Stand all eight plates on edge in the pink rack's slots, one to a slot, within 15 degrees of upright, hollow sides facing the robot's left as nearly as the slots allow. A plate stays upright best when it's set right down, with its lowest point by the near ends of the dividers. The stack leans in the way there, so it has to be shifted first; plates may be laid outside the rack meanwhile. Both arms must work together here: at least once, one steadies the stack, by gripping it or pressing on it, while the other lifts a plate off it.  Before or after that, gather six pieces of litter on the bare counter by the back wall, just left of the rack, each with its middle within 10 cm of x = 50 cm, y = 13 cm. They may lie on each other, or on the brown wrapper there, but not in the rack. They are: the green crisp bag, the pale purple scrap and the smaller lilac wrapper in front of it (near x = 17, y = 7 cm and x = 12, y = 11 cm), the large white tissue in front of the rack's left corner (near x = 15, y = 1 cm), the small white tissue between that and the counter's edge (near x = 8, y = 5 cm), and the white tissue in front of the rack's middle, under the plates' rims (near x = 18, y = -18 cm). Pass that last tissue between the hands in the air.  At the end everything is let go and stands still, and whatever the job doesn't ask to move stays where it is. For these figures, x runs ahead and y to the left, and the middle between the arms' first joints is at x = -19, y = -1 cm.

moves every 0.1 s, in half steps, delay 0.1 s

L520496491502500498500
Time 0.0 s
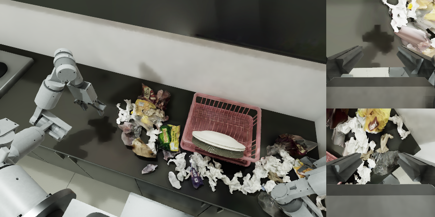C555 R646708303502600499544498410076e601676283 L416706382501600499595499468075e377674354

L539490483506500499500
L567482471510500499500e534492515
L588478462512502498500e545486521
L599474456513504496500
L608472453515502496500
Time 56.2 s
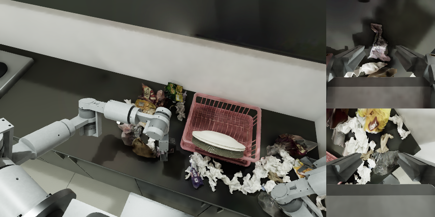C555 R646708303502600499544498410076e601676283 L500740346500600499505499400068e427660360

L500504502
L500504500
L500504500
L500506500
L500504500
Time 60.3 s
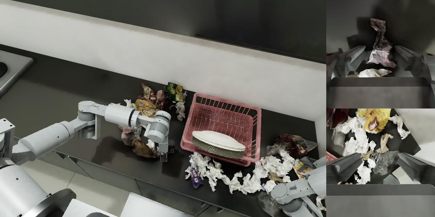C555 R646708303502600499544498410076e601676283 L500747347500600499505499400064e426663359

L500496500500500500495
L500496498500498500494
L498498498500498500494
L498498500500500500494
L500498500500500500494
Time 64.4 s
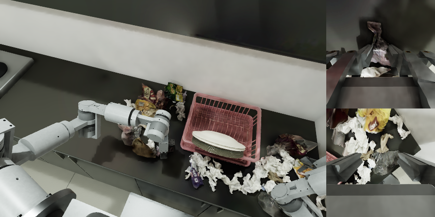C555 R646708303502600499544498410076e601676283 L500744347500600499505499400033e426662359

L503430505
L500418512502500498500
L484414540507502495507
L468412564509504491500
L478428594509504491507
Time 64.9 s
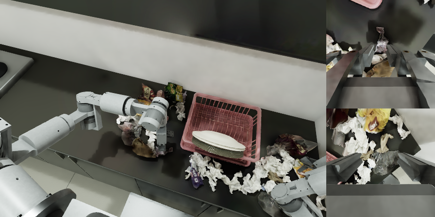C555 R646708303502600499544498410076e601676283 L497725352502600502504502400029e425655364

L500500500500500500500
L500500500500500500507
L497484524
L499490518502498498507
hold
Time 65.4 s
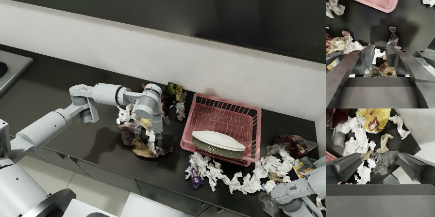C555 R646708303502600499544498410076e601676283 L496719360505600505503505400025e420650369

L500498500500500500507
hold
L500498502500500500507
hold
L500500500500500500507
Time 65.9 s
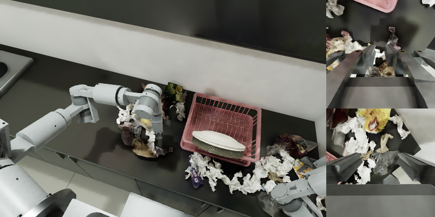C555 R646708303502600499544498410076e601676283 L496719360505600504503504400021e421650369

hold
L500500500500500500507
hold
L500500500500500500507
hold
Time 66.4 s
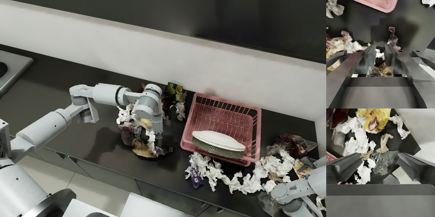C555 R646708303502600499544498410076e601676283 L496719360505600504503504400017e421650369

L500500500500500500507
hold
L500500500500500500507
hold
L500500500500500500507
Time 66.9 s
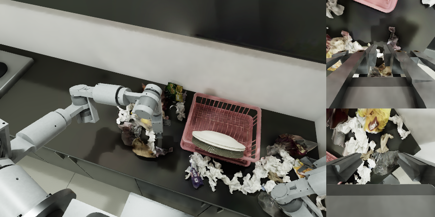C555 R646708303502600499544498410076e601676283 L496719360505600504503504400013e421650369

hold
L500500500500500500507
hold
L500500500500500500507
hold
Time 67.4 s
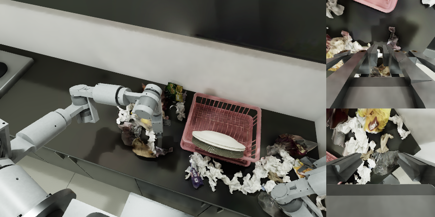C555 R646708303502600499544498410076e601676283 L496719360505600504503504400010e421650369

L500500500500500500507
hold
L500500500500500500507
hold
L500500500500500500507
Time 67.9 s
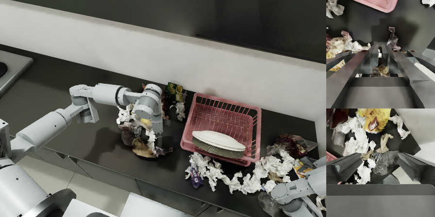C555 R646708303502600499544498410076e601676283 L496719360505600504503504400006e421650369

hold
L500500500500500500507
hold
L500500500500500500507
hold
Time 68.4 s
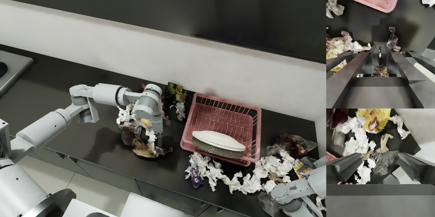C555 R646708303502600499544498410076e601676283 L496719360505600504503504400002e421650369

L500500500500500500507
hold
L500500500500500500507
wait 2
L502518488500496502500
L503534476498492502500
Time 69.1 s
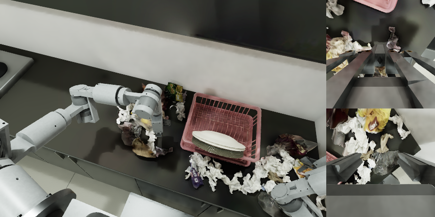C555 R646708303502600499544498410076e601676283 L496720360505600505503504400000e421651368

L506550462495488503500
L507562454495484505500
L506560458495486505500
L505554464495488503500
L503544476496492501500
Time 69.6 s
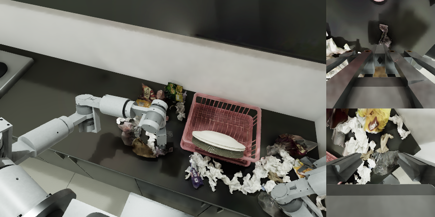C555 R646708303502600499544498410076e601676283 L498733350501600501515501401000e424658363

L502536488
L501526496
L498520500
L498516500
L500512500
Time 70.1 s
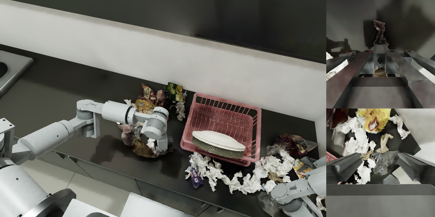C555 R646708303502600499544498410076e601676283 L498741347500600499518499402000e425662360

L511506494
L522502485
L527502484
L529502482
L527502482
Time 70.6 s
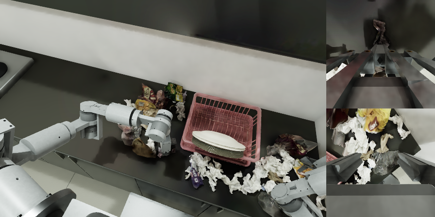C555 R646708303502600499544498410076e601676283 L502742346500600500518500402000e429662358

L527500482
L527500482e527506482
L525502481e525506481
L514482488
L503460494500498500500
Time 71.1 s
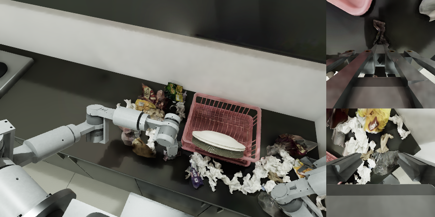C555 R646708303502600499544498410076e601676283 L509742342500600500518500402000e435662354

L497462495502486500514
L497470493502474498508
L492474489503460496515
L490478486503448496509
L488480486503446496520
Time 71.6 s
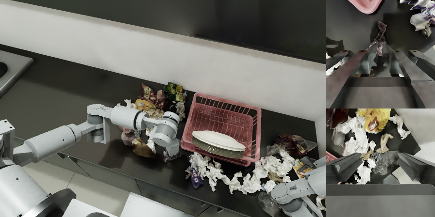C555 R646708303502600499544498410076e601676283 L507733339501600501543501410012e436662354

L488478486505444497515
L488482486504448499520
L490484484502456498512
L494486489502468498512
L495492493502480498506
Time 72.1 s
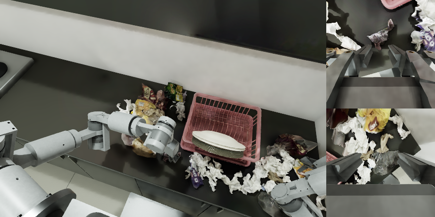C555 R646708303502600499544498410076e601676283 L504728336502600506580502441039e436667350

L496496497500490498500
hold
hold
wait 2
L495522505500498502500
L492544511
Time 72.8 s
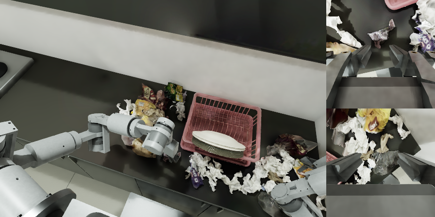C555 R646708303502600499544498410076e601676283 L504728335502600506584501446043e436669348

L493550509498498502500
L495550507
L497546506
L499542504
L500528502
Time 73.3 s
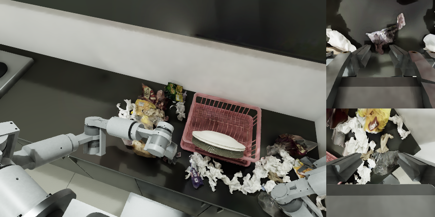C555 R646708303502600499544498410076e601676283 L503740337501600505585501448043e431672347

L500516500
L500508500
hold
L500500500500500500495
L500500500500500500495
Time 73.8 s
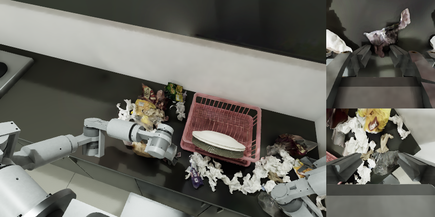C555 R646708303502600499544498410076e601676283 L503743337501600505585501448043e430673346

L500500500500500500494
L500500500500500500494
L500500500500500500494
L500500500500500500494
L500500500500500500494
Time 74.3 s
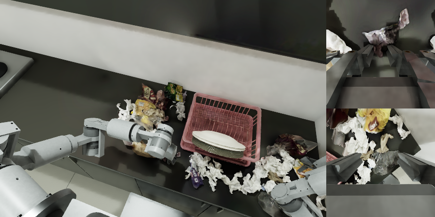C555 R646708303502600499544498410076e601676283 L503744337501600505585501448031e430674346

L500500500500500500494
L500500500500500500494
L500500500500500500494
L500500500500500500494
L500500500500500500494
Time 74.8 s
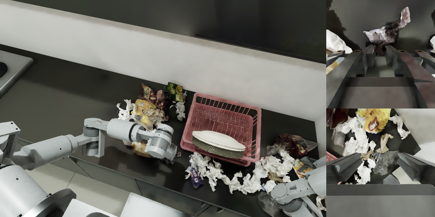C555 R646708303502600499544498410076e601676283 L503744337501600505585501448020e430674346

L500500500500500500494
L500500500500500500495
L500500500500500500495
L500500500500500500507
hold
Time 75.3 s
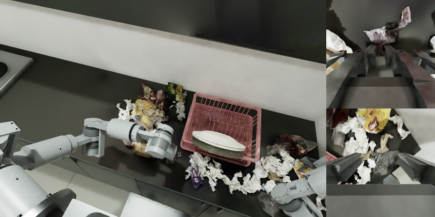C555 R646708303502600499544498410076e601676283 L503744337501600505585501448018e431673346

hold
hold
L500486502
L500472500
L500470500
L500472500
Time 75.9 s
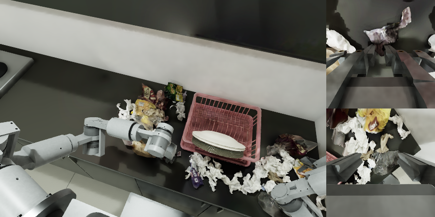C555 R646708303502600499544498410076e601676283 L502741337501600505585502448018e431673347

L502484500
L502496500
hold
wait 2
L493478507
L486454512
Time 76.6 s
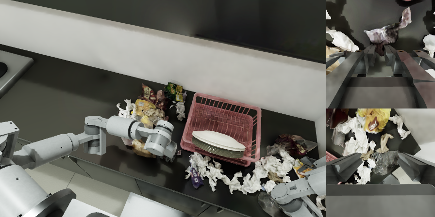C555 R646708303502600499544498410076e601676283 L502737337501600505585502447018e431671348

L476440523
L469434532
L451436556503502496500
L438440576503506494500
L461458599503504494500
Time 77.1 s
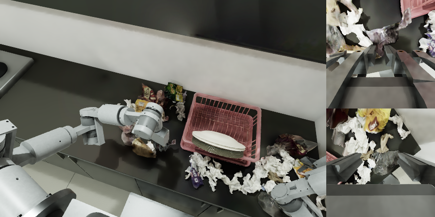C555 R646708303502600499544498410076e601676283 L493721347503600506584501446018e427666356

L493472616505504495500
L520482628505502497500
L537490633503502496500
L543490636503502496500
L541490633503502496500
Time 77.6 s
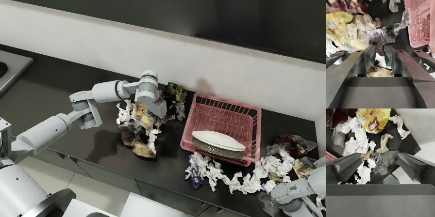C555 R646708303502600499544498410076e601676283 L495715380507599508582499442018e420655366

L543490634503502494500e539452512
L543490634503502494500e554448506
L541500619
L541508609502500498500
L535524582
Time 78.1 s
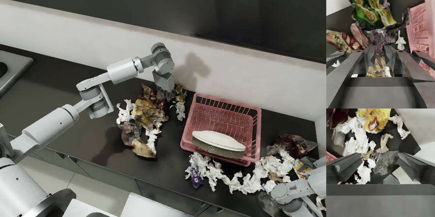C555 R646708303502600499544498410076e601676283 L506715415510599510580498440018e433641368

L528536555
L518538529
L513534510
L508518503
L504502499
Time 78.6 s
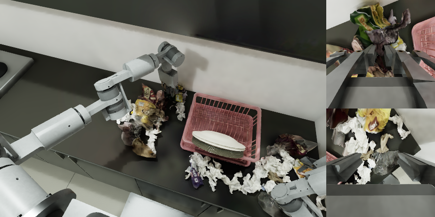C555 R646708303502600499544498410076e601676283 L511724426511599511580498440018e452631360

hold
hold
hold
R485494508502488500500 L500500500500500500523
R470486514506476501500 L500500500500500500523
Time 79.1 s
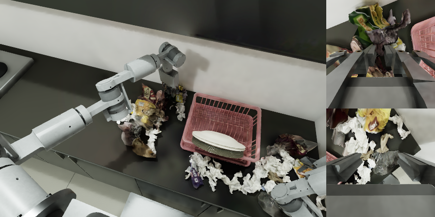C555 R646707303502600499546498411076e600676283 L511724426511599511580498440021e452631360

R450478523508462501500 L497476493500500500517
R435472531510450503500e453480517 L492452487
R426466534512446504500e446474520 L486442472501508496500
R422464537514446504500 L488432458501514494500
R424466537514442504500 L498446431506534489494
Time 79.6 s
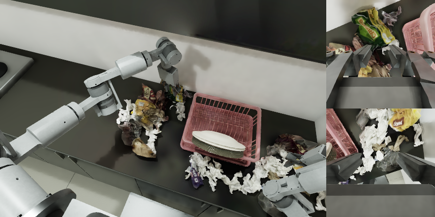C555 R630701310498600508578506438076e593673286 L511713421514599511578496437040e438636367

R422466537512442504500 L512460407509552481494
R424466535512442502500e460476514 L509472396507556479489
R426468534512442500500e447470515 L512472393507556479494
R429472530510444499493 L514470391507556479491
R433474527510442497493 L516470393507556477495
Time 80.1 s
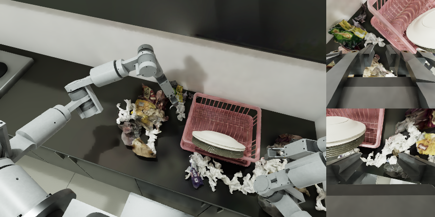C555 R610692320489598516599512492075e584668288 L514701394536593506537492408027e417648371

R438478523509442495487 L518470393507556477491
R438480521509442493492 L518470389507556479495
R441482520509442493488 L522474392507550481491e492532483
R443482520507442493493 L528478395507544483495e507532481
R443482520507442493488 L534486404504530488493
